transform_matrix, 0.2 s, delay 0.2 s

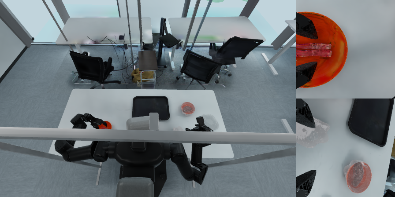R 270 -444 184, 52 22 -83, 37 -93 -2, 92. L 279 398 35, -15 -41 -90, -94 35 0, 52. Camera -140 -47 1351, 52 0 -85, 2 -100 1
right matrix: 0.773 0.366 0.519 0.270 0.293 -0.931 0.218 -0.444 0.562 -0.017 -0.827 0.184; gripper: 0.092
left matrix: -0.309 -0.938 -0.154 0.279 -0.846 0.345 -0.406 0.398 0.434 0.004 -0.901 0.035; gripper: 0.052

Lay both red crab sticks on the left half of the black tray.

left matrix: -0.310 -0.939 -0.151 0.279 -0.846 0.345 -0.407 0.398 0.434 0.002 -0.901 0.028
